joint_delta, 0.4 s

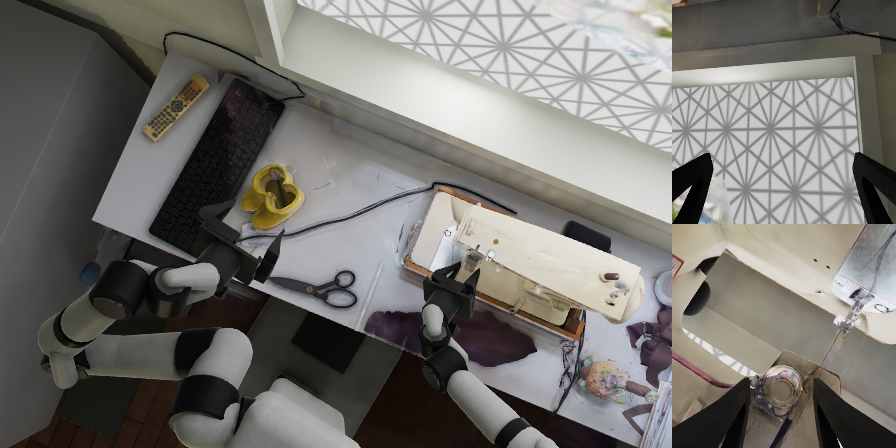R joints -73 50 -109 -119 -108 0 -69, 418 -135 191, 86 -17 -49, -12 86 -50, 39. L joints 44 71 122 -142 15 -68 -78, 275 245 449, 78 -1 -62, 1 100 0, 89. Camera 266 96 1349, 8 4 -100, 52 -85 1

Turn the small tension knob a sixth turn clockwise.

R500497501501500500500473 L500500500500500500500499
